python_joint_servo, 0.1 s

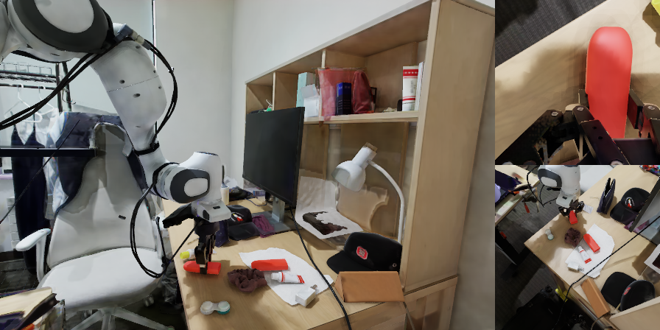R joints 9 25 4 -129 -2 154 57, 521 128 16, -1 1 -100, 65 76 0, 40. Camera 240 -503 426, 55 82 -14, 83 -56 2
arm.servo_j([0.157, 0.438, 0.075, -2.251, -0.040, 2.688, 0.991])
arm.gripper.move(0.040)

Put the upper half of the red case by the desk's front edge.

arm.servo_j([0.177, 0.441, 0.056, -2.255, -0.054, 2.705, 1.015])
arm.gripper.move(0.057)
